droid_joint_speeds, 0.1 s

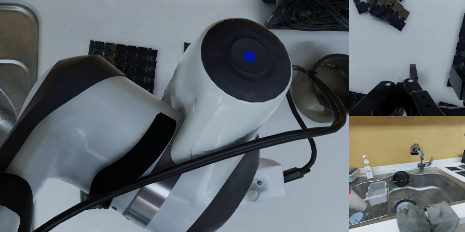R joints -18 26 -11 -105 8 129 -44, 564 -293 39, -2 3 -100, -18 98 3, 42. Camera 453 -208 699, 23 -13 -97, -3 -99 12

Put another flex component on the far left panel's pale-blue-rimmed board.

[-0.16, -0.05, 0.09, -0.06, -0.04, 0.00, -0.77, 0.53]
